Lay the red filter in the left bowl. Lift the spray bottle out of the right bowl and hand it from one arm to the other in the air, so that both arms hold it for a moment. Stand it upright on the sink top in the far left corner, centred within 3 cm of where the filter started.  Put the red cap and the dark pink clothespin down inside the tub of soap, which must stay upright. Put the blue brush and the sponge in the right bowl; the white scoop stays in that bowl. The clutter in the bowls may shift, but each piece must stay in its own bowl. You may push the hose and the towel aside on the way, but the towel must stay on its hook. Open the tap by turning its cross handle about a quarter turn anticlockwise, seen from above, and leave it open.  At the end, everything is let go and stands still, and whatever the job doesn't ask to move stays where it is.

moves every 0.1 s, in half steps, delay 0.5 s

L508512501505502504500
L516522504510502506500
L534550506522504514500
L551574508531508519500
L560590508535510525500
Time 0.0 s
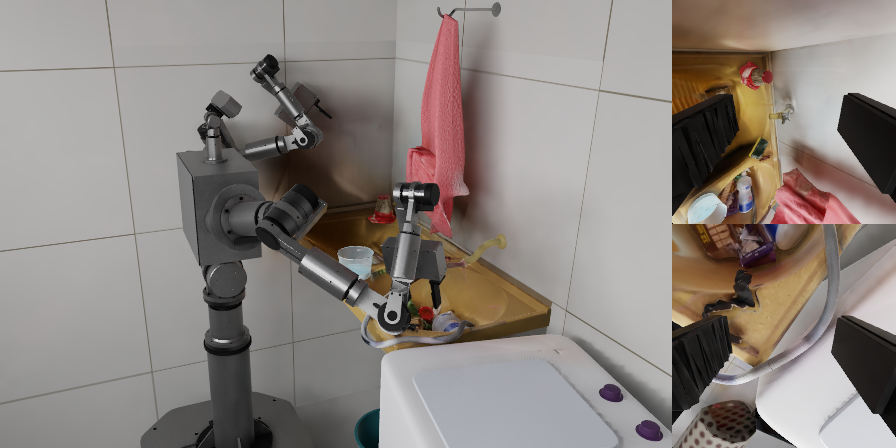C519 R555666581522597512584488447072e533648529 L487595788572562531559422520072e479597741

L563592511539510527500
L562596508539510527500e441666517
L561598510539510527500e430658549
L559598514540510530500
L559596514540510528500
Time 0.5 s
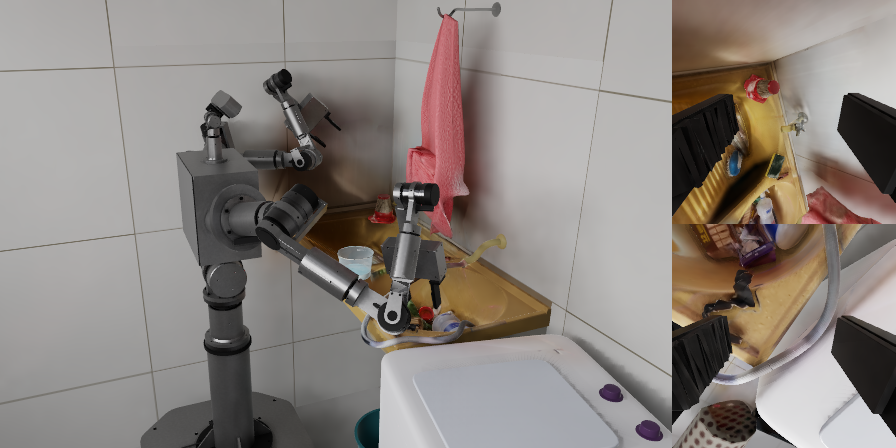C519 R555666581522597512584488447072e533648529 L496608790566564540569427502072e477616735

L561594510540510528500e422590537
L558594511540508528500e431568545
L561588515539510525500
L559590514539510527500
L554578512536508524500
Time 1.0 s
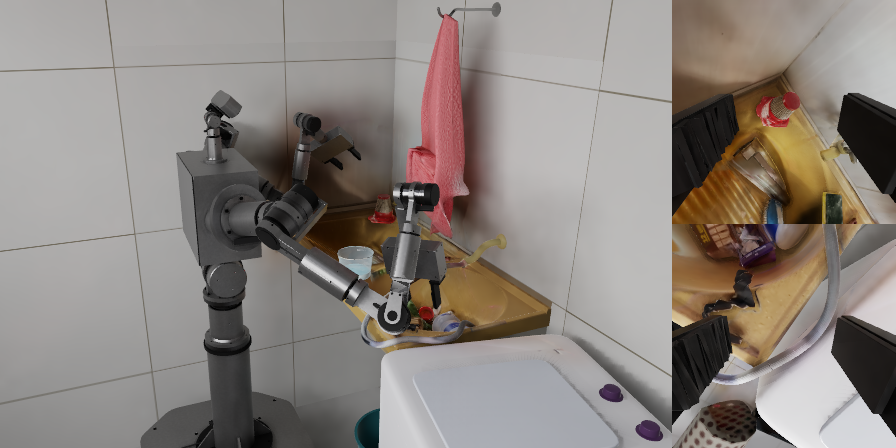C519 R555666581522597512584488447072e533648529 L514632793556560557582450472072e461654738

L547572511532508522500e481508555
L532546507522506514500e493498558
L520520504516504509500
L510508502507502503500
Le502498512
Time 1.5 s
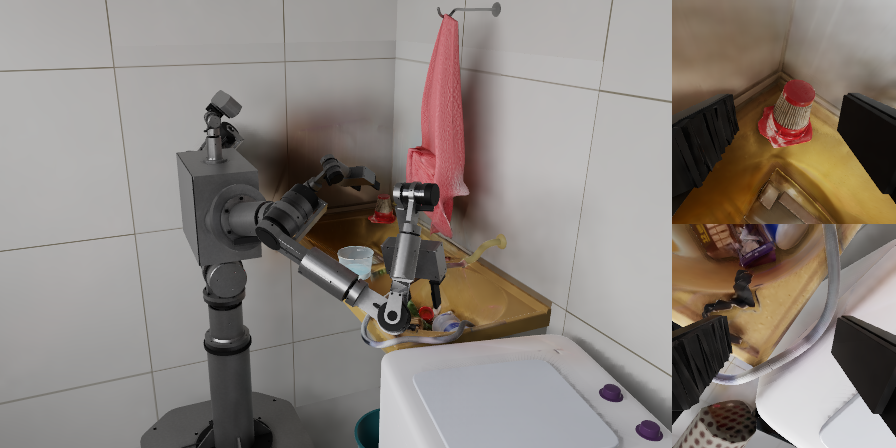C519 R555666581522597512584488447072e533648529 L531657795549550572586485452072e445669746

L502496501e502496510
L502494501
L500494500
L503494499
L502498501
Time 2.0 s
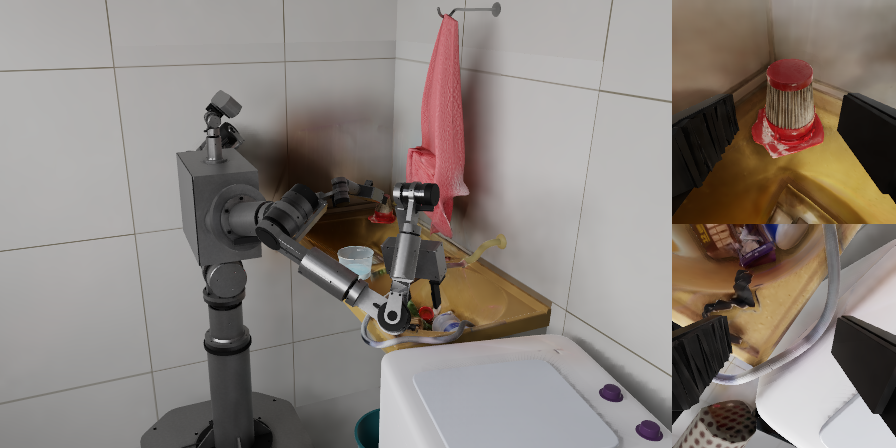C519 R555666581522597512584488447072e533648529 L537667797547544577585500448072e443670754

L500498500
hold
L508500512
L518500525
L522504535
L524510540e512482544
L521512537e512482544
L518510534
L513510525
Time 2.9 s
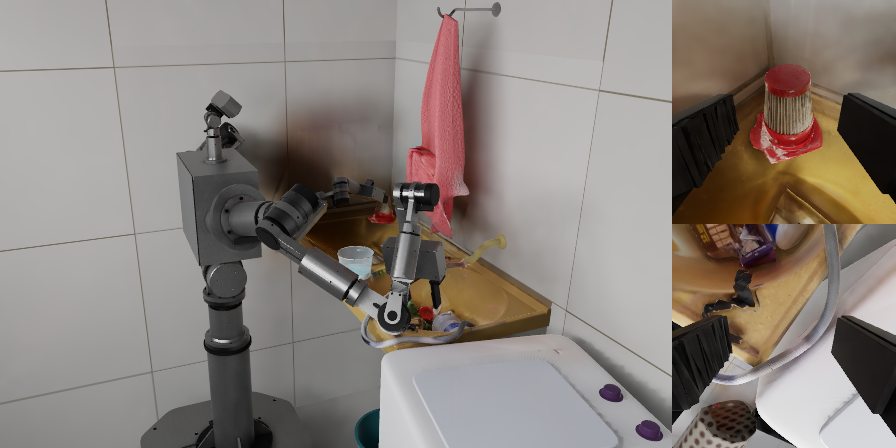C519 R555666581522597512584488447072e533648529 L539666798547543577585500447072e443669756

L509510519
L507506514
L503504508e504490517
Le503492514
hold
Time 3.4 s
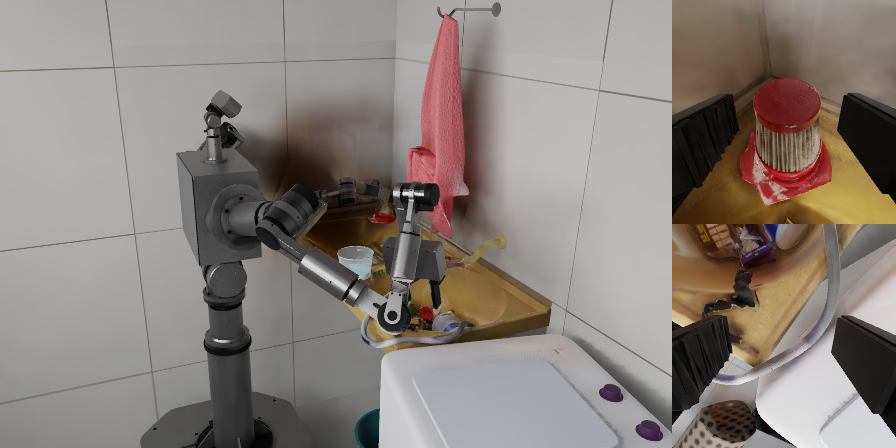C519 R555666581522597512584488447072e533648529 L544669807547543577585500447072e446666764

hold
hold
L500500500500498500460
L500500500500498500460
L502500501500500500460
